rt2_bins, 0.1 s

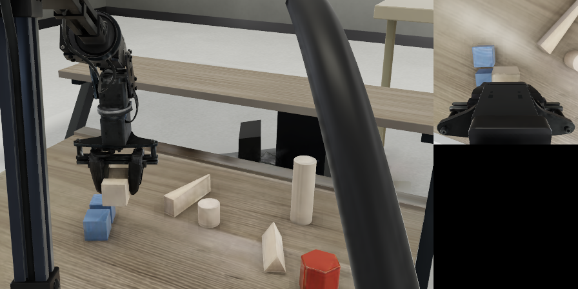R 286 157 74, 2 1 -100, 45 -90 0, 29. Camera -190 -231 378, 82 43 -39, 46 -89 0

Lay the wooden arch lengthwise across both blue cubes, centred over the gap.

0 129 133 127 127 129 130 255
